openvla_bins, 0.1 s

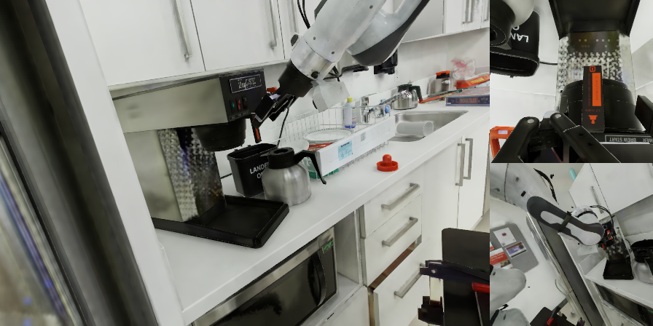R 49 -105 664, -47 57 67, -60 35 -72, 66. Camera 418, -18 -94 -29

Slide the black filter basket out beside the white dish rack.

125 130 131 129 128 129 199
